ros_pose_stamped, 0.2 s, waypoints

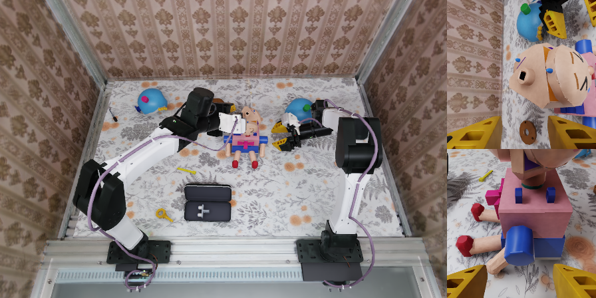R 388 -161 80, 2 93 -37, 100 -3 0, 51. L 379 -3 230, 55 -63 -54, -69 1 -72, 33. Camera -154 6 958, 49 2 -87, 0 -100 -3
right_pose: {position: {x: 0.3884, y: -0.1612, z: 0.0796}, orientation: {x: -0.594, y: -0.577, z: -0.401, w: 0.393}}
right_gripper: {position: 0.0505}
left_pose: {position: {x: 0.3794, y: -0.0031, z: 0.2303}, orientation: {x: -0.516, y: 0.709, z: -0.478, w: 0.042}}
left_gripper: {position: 0.0332}

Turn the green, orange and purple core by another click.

right_pose: {position: {x: 0.3884, y: -0.1611, z: 0.0787}, orientation: {x: -0.594, y: -0.578, z: -0.402, w: 0.388}}
right_gripper: {position: 0.0496}
left_pose: {position: {x: 0.3714, y: -0.0095, z: 0.2186}, orientation: {x: -0.508, y: 0.755, z: -0.405, w: -0.084}}
left_gripper: {position: 0.0340}
